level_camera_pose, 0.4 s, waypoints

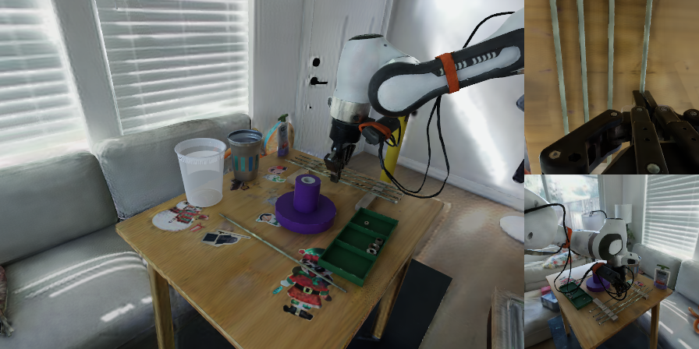R 202 395 709, -4 100 4, -64 1 -77, 5. Camera 424, 1 48 88, 100 -2 0
R550599427496600504436501423005

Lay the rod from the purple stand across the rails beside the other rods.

R550599427496600504436500423000
